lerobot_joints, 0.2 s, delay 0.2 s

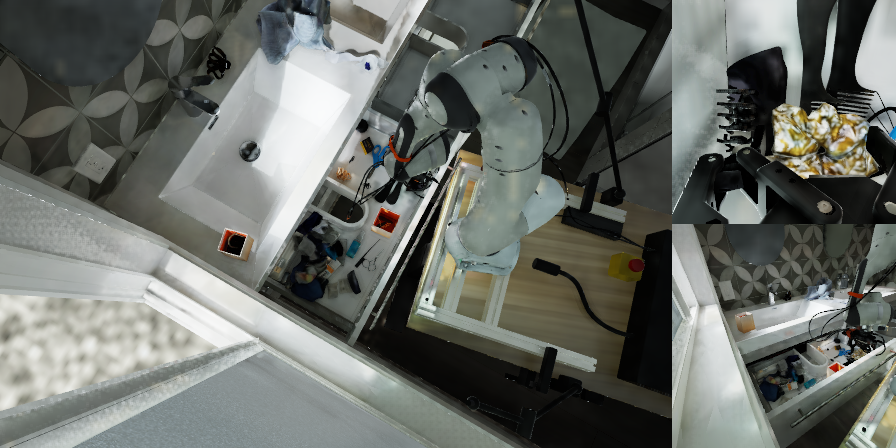R joints -40 32 2 -157 12 183 48, 238 -207 -219, -9 8 -99, 99 -12 -10, 88. Camera 303 345 1194, 7 -20 -98, -94 -33 0
{"j1.pos": -39.9, "j2.pos": 32.2, "j3.pos": 2.0, "j4.pos": -156.5, "j5.pos": 11.9, "j6.pos": 182.7, "j7.pos": 47.8, "grip.pos": 100}

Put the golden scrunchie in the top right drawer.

{"j1.pos": -41.3, "j2.pos": 34.8, "j3.pos": 3.1, "j4.pos": -154.7, "j5.pos": 12.2, "j6.pos": 183.4, "j7.pos": 47.2, "grip.pos": 100}
